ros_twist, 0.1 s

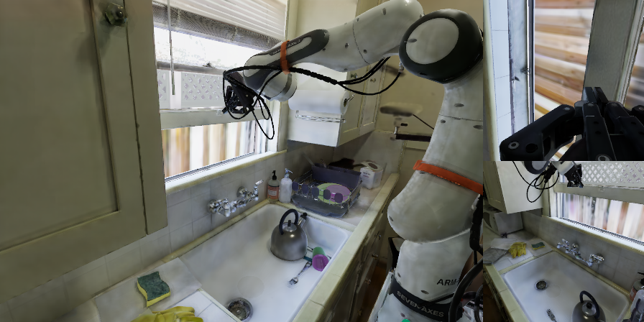R 719 -44 549, 79 6 -61, 60 10 79, 6. Camera 14 626 626, 65 -71 -29, -73 -68 3

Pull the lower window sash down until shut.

twist: {linear: {x: 0.079, y: -0.088, z: 0.059}, angular: {x: 0.01, y: -0.04, z: -0.11}}
gripper: {position: 0.002}
